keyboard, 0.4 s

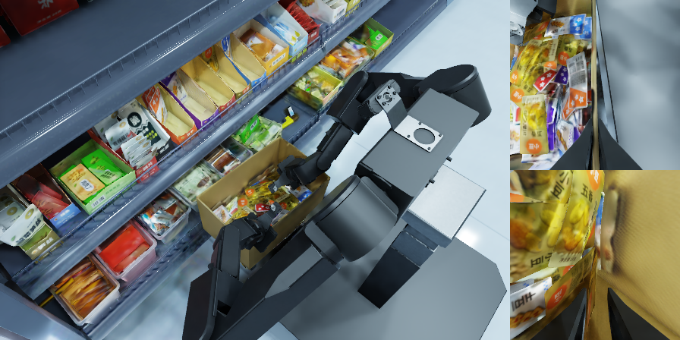R 95 1165 774, -37 79 49, -53 -61 59, 21. L 43 1085 514, 44 79 42, 66 3 -75, 5. Camera 1455, 0 83 56, 100 0 0

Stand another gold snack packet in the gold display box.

R> w1 x10 L> x5
